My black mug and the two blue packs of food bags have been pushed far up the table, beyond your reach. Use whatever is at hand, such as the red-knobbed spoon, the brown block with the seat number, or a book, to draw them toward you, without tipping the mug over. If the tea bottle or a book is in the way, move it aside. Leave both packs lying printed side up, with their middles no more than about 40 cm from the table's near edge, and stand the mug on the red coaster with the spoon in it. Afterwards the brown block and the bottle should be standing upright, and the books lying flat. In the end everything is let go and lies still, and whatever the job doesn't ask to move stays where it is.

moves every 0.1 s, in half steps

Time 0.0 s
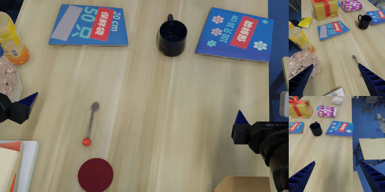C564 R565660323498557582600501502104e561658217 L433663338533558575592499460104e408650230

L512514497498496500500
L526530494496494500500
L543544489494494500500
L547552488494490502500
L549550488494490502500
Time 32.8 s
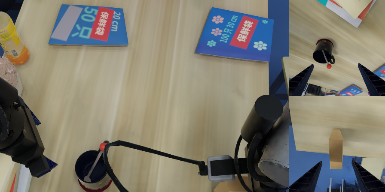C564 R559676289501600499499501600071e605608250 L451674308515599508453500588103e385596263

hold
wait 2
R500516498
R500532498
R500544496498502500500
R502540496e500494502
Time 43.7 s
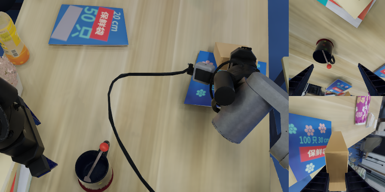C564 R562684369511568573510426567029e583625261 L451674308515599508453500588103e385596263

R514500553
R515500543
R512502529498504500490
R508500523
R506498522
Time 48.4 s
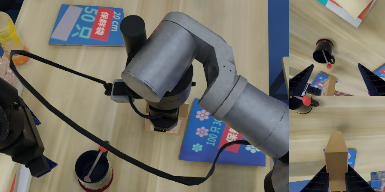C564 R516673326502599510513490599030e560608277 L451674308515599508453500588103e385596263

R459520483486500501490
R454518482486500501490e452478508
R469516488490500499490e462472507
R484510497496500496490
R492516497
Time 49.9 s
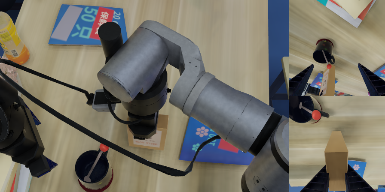C564 R506683322500600499512501599030e549604278 L451674308515599508453500588103e385596263

R502504500e496492502
R506500504
R506502502
hold
hold
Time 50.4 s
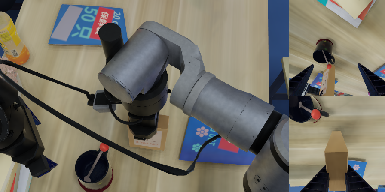C564 R506683322501600500513500599030e549604278 L451674308515599508453500588103e385596263

hold
hold
hold
hold
R498508500
R498516500
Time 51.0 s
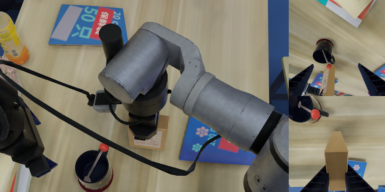C564 R506684322500600500513500599030e549604278 L451674308515599508453500588103e385596263

R500520500
R502518498
R500516498
R500516498
R500516498
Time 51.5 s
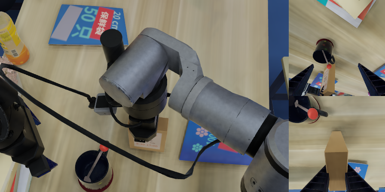C564 R506688322501600500513500599030e548605278 L451674308515599508453500588103e385596263

R500516498
R500510496
R500506498
Re496492502
hold
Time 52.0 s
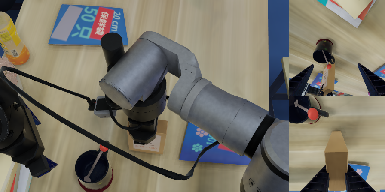C564 R506690322500600499513501599030e548606278 L451674308515599508453500588103e385596263

R504500502
hold
hold
hold
hold
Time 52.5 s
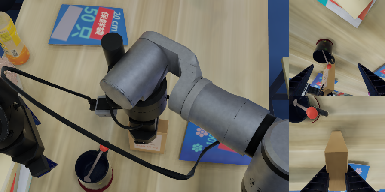C564 R507690322501600499513501599030e548605278 L451674308515599508453500588103e385596263

hold
R498498502500500500540
R498498502500500500540
R500500500500500500534
R500502498498500500514
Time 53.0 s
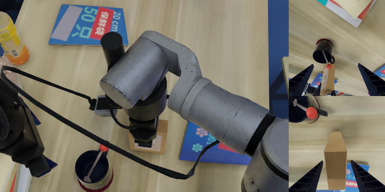C564 R507689322501600499513501599067e548605278 L451674308515599508453500588103e385596263

hold
hold
hold
hold
R500480500
R500460500
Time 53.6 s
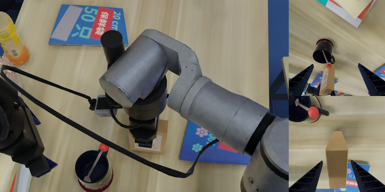C564 R507687321501600498513502599068e548604278 L451674308515599508453500588103e385596263

R504428502
R508408499
R534434495
R557470487
R571490480
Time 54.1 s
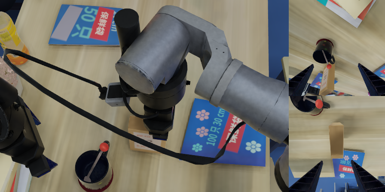C564 R515673320501600499513501599068e559597279 L451674308515599508453500588103e385596263

R567494481
R569496481
R571498478
R541498487
R541500487e541484487
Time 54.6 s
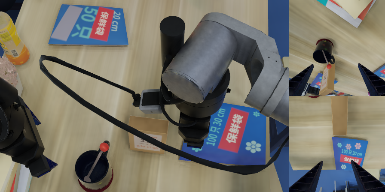C564 R530672316500600498513502599068e575596275 L451674308515599508453500588103e385596263

R555498484e555480480
R575496484
R541500487
R541500487
R557498484
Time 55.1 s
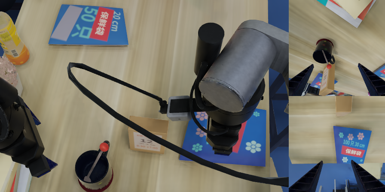C564 R544672312501600499513501599068e587593270 L451674308515599508453500588103e385596263

R573498482
R539500489
R537500489
R543498489
R549498488
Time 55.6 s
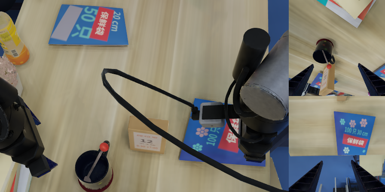C564 R558671309501600498513501599068e596592263 L451674308515599508453500588103e385596263

R535498489
R527500492
R522500494
R518500495
R516500495
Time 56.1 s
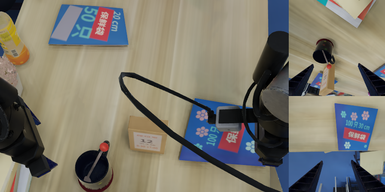C564 R564671307501600498513501599068e601591259 L451674308515599508453500588103e385596263

R514500497
R512500497
R512498497
R512498497
R510500497
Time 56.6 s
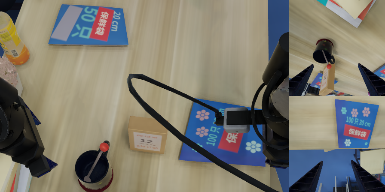C564 R567671306501600498513501599068e603590258 L451674308515599508453500588103e385596263

R504500498
hold
hold
hold
L520500504500506502467
L541500509498512504467
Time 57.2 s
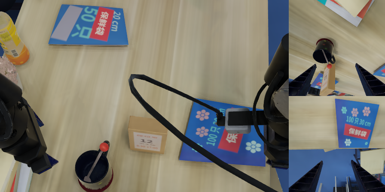C564 R567671306501600498513501599068e603590257 L454674308514599508456499590083e388598265

L561500515498518504480
L566502519498522506500
L568502519498522506500
L568500519500520506500
L568500521500520506500
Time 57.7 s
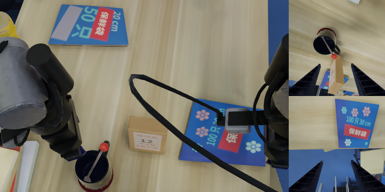C564 R567671306501600498513501599068e603590257 L471674312510599504473498596071e402605279

L570500519498522506500
L543500515498514504500
L543500515500514504500
L555502516498518506500
L573502516498522506500
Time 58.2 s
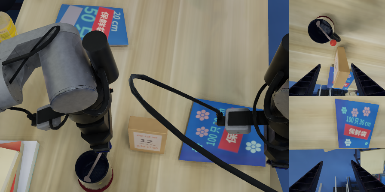C564 R567671306501600498513501599068e603590257 L486675316506600502491499600071e419607287

L543502515500512504500
L541500513500512504500
L547502516498516506500
L553500514498516504500e564482517
L535500513500510504500e547480512
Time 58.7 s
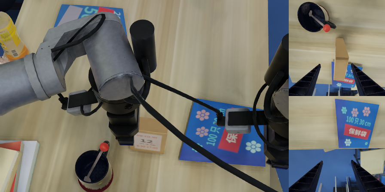C564 R567671306501600498513501599068e603590257 L497675319503600501504499600071e434605291

L525500510500508504500
L524502504500506502500
L520502504500506502500
L516500505500506502500
L512500505
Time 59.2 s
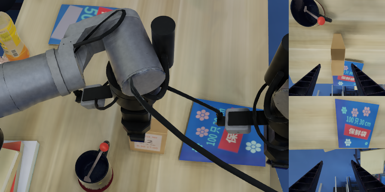C564 R567671306501600498513501599068e603590257 L503675321501600501509499600071e441604292

L510500505500504502500
L512502503e518486503
L512502503500504502500e518486503
L510500505
L508500501
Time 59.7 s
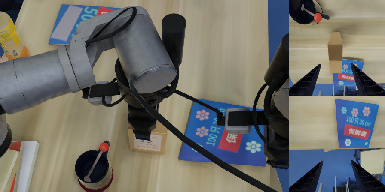C564 R567671306501600498513501599068e603590257 L506675322500600501512499599071e445602293

hold
hold
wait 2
L500516500
L500530500
L500542498
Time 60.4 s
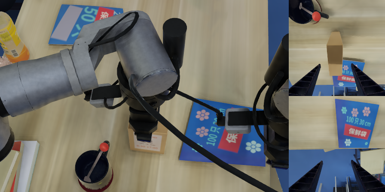C564 R567671306501600498513501599068e603590257 L506679322500600501512499599071e445604293

L500538498
L500532498
L500524500
L500520500
L498518500
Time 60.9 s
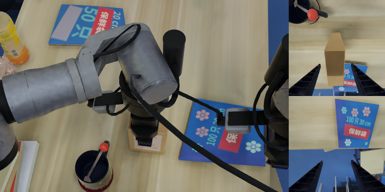C564 R567671306501600498513501599068e603590257 L506685322500600501512499599071e446607292

L498516500
L500514498
L500514500
L500514500
L498514500
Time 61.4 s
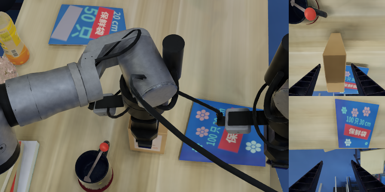C564 R567671306501600498513501599068e603590257 L506688322500600501512499599071e447608291

L500508498
L498504500
hold
hold
L500502500500500500460
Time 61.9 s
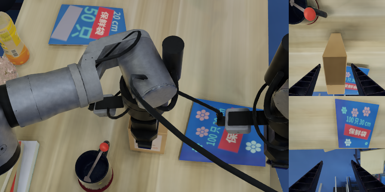C564 R567671306501600498513501599068e603590257 L506689321500600501512499599071e447609291

L500502500500500500460
L500502500500500500460
L500500500500500500462
L500500500500500500470
L500500500500500500472
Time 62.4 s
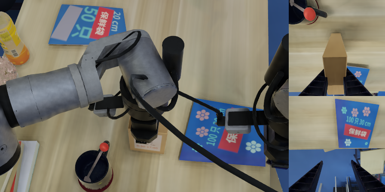C564 R567671306501600498513501599068e603590257 L506689321500600501512499599029e447608291

L500500500500500500472
L500500500500500500472
L500482502
L500464506
L498432522504500500490
L493414535508500499490
L480438552516498497490
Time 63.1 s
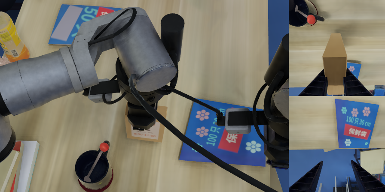C564 R567671306501600498513501599068e603590257 L504677327500600505511495599029e445603293

L468472559522498496490
L462490557522498498490
L464498555522500498490
L462502557524498498490
L460506557524498500490
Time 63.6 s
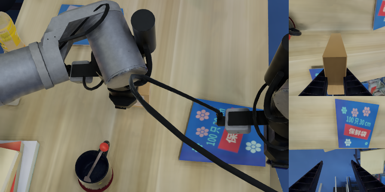C564 R567671306501600498513501599068e603590257 L495675343501597526509474596029e435601292

L462506557522498498490
L462508557522498498490
L460508557524498498490
L464510555524498498490
L462512557522498498490
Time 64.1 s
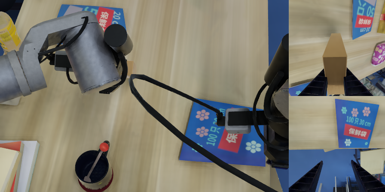C564 R567671306501600498513501599068e603590257 L486676357502590545507455589030e428603291

L462512557522498498490
L459514559522496498490
L459516559522496498490
L461516559522498498490
L461516559522498498490
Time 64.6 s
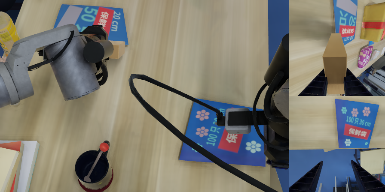C564 R567671306501600498513501599068e603590257 L476680374503577564505436577030e423608289

L461516561522496498490
L461518559520496498490
L466518555520496498490
L468516549518496499490
L475516538512498499490
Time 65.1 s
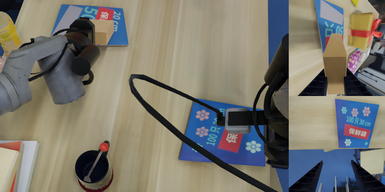C564 R567671306501600498513501599068e603590257 L468685388502564577502423564030e424614287

L479510534510498499490
L484504525508498499490
L487504519508498499490
L489502519506498500490
L493504515504500498490
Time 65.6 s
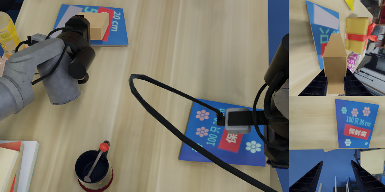C564 R567671306501600498513501599068e603590257 L464687394502559580502420559030e427618286

L493500515504500498490
L493500513504498500490
L495500512504498500490
L497500512
L493500511504500498490
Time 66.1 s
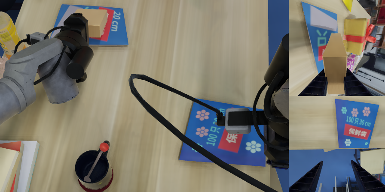C564 R567671306501600498513501599068e603590257 L463687397502557582502418557030e430619286

L496498506
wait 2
L502496502
L500496502
hold
L502510502
L500520502
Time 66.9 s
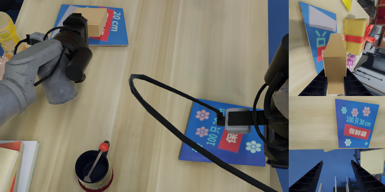C564 R567671306501600498513501599068e603590257 L463688397503556583501417556030e431620286

L500530500
L496534498
L496536498
L496534500
L494522476496498502490
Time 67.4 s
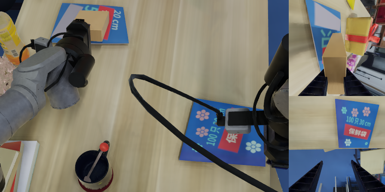C564 R567671306501600498513501599068e603590257 L463694398503555584501416555030e436623285

L494512454492498503490
L499512434488502501490
L506508425486504499490
L510508421486504499490
L510510421486504499490
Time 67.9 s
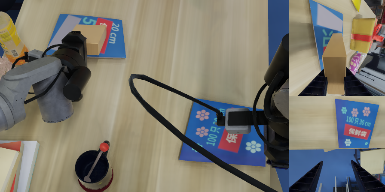C564 R567671306501600498513501599068e603590257 L462692384503561579502421561030e420621282

L510510421486502499490
L506510421486502501490
L506508421486504501490
L504504423486504501490
L504474454490502501490
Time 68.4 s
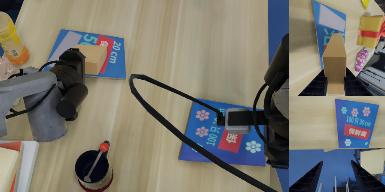C564 R567671306501600498513501599068e603590257 L463690368504568573503427568030e410616280

L503442486494502500490
L501450534
L499472566502506500490
L496492573
L492494547
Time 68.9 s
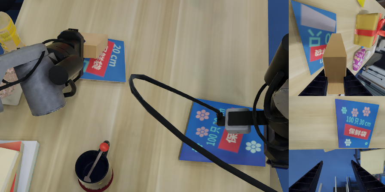C564 R567671306501600498513501599068e603590257 L463683377506569572506428569029e413611283

L495498544498502500490
L496502548
L490494555500502500490
L493498543
L495500533
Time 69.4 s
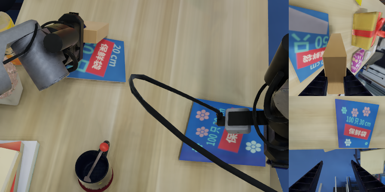C564 R567671306501600498513501599068e603590257 L463683388508571570507429570029e420610287

L496500526500502502490
L496500522
L496498520
L497500516
L499500512
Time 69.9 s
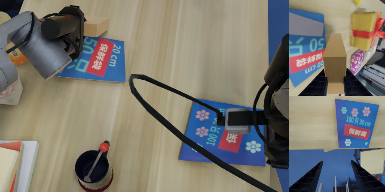C564 R567671306501600498513501599068e603590257 L463683393509571570508429570029e426610289

L497500512
L499498512
L499498514
L499498508
L500498504
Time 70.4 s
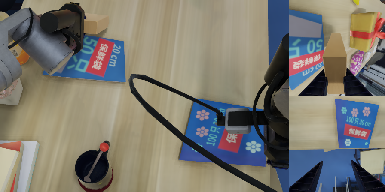C564 R567671306501600498513501599068e603590257 L462683395508571570509429570029e429611289

hold
hold
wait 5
L500518500500504500490
L500536502500506500490
L494550494498504500490
